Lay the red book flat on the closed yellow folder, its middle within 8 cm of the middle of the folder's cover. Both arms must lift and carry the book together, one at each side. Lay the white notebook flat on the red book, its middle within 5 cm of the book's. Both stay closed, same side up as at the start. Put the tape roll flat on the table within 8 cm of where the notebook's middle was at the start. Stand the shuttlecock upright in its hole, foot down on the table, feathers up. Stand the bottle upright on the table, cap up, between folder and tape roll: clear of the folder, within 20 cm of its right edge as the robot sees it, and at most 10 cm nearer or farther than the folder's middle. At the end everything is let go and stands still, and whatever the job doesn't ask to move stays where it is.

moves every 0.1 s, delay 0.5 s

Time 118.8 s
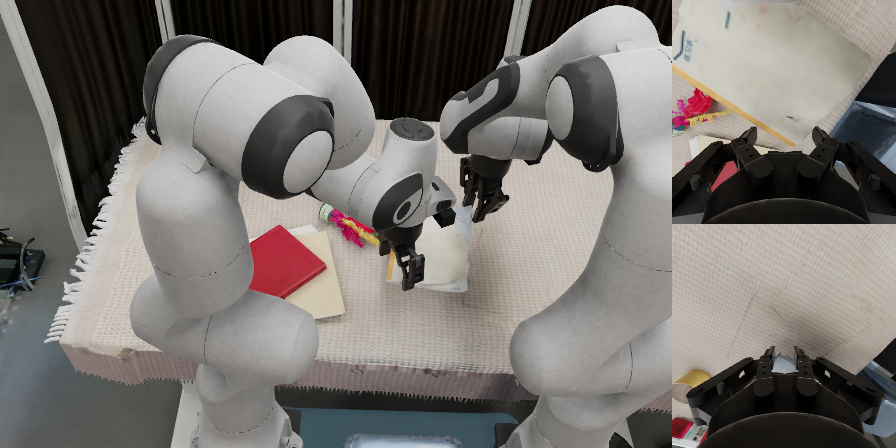C547 R565747488488599494539500408030e584613400 L524751455499600499537499407085e474609388

R452501500499509501500 L465491516504508497500
R454502501499509501500 L468491515504507497500
R450502501499508501500 L465492513504507497500
R448502501499508502500 L463493512505508497500
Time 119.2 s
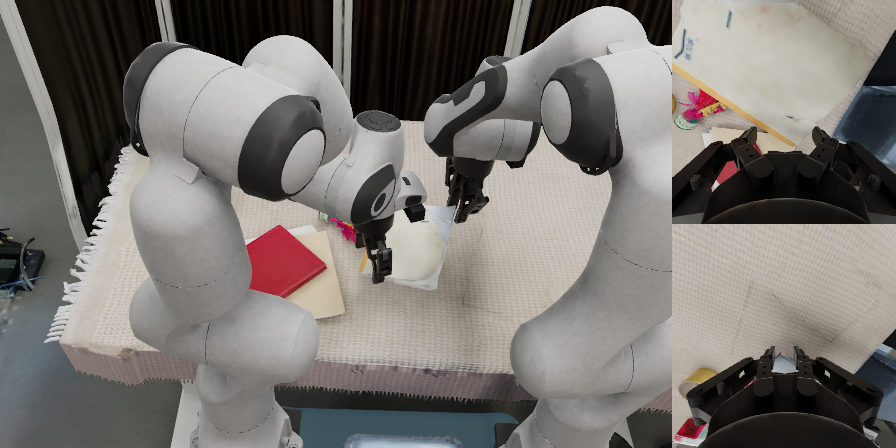C547 R556747488487599495529499404030e582613399 L512750459500600499528499404085e471608386

R448502501499508502500 L465493511505507498500
R445502501500508502500 L463494510505507498500
R443501502500508502500 L461495510504508498500
R445501502500508502500 L463495509504508498500
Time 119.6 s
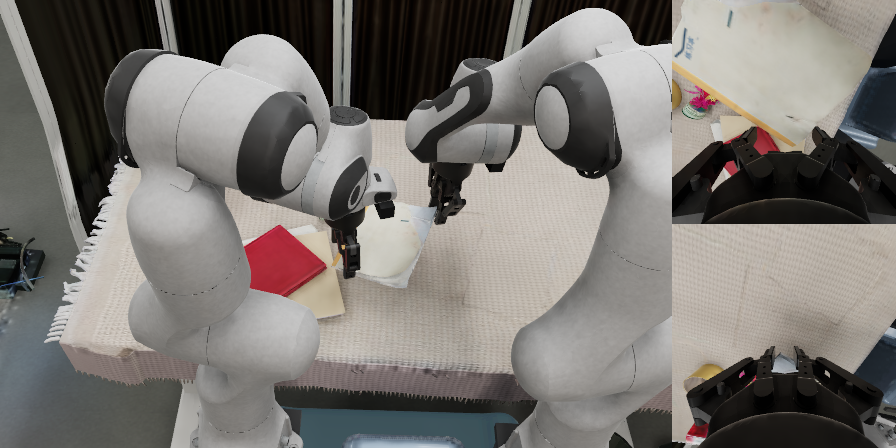C547 R546747486487599496521498402030e579613399 L500750461501600498521498402085e468608384

R443501503501508502500 L462497508504508499500
R442502503501508502500 L462499507504508499500
R445502504501507502500 L466500506503507499500
R445505505502507502500 L466505504503507499500
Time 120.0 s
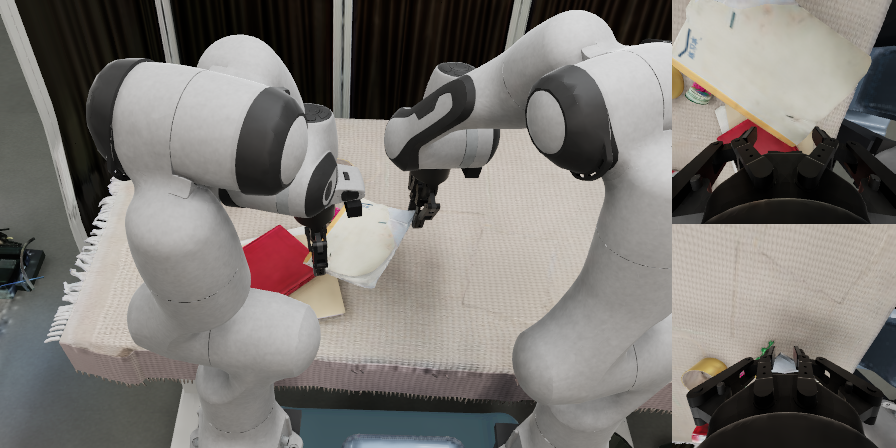C547 R535748484487599496513498401030e577614400 L486751463502600498513498401085e465608383

R444507505502507502500 L465509504502507499500
R449508506503506501500 L471511503502507499500
R449512506503505501500 L470517502501507499500
R448516507503505501500 L470522502500507500500
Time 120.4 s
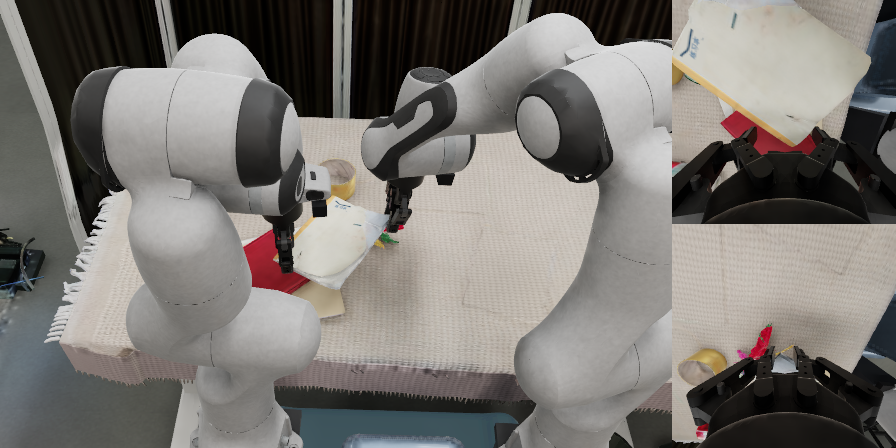C547 R524748482486599497506497400030e574615401 L474751464502600499507499400085e463608383

R453515508503504502500 L475522501500505500500
R453517509503504502500 L475523501499505500500
R456517510503504502500 L476522502499505500500
R458516511503504502500 L478521503499505500500
